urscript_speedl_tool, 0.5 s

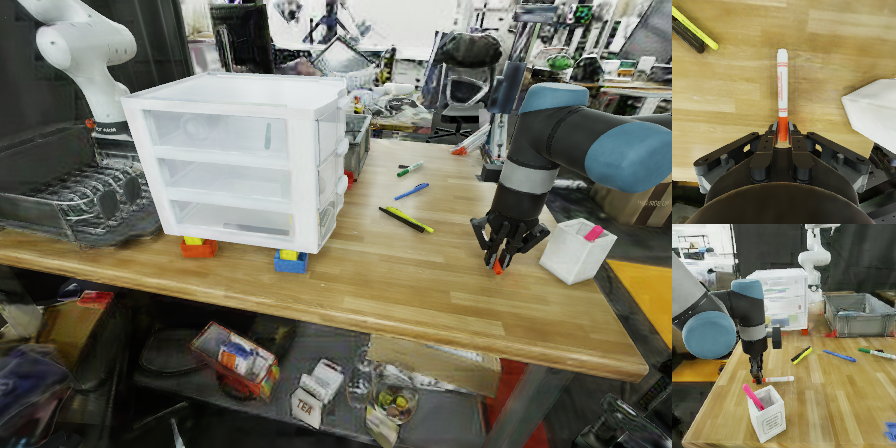R 308 386 475, 0 100 -2, 99 0 -13, 14. Camera 423, 1 55 84, 100 -1 0

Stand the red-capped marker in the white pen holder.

speedl(in_tool([-0.012, 0.112, -0.201, 0.11, -1.01, 0.14]), a=5)
rq_move(255)
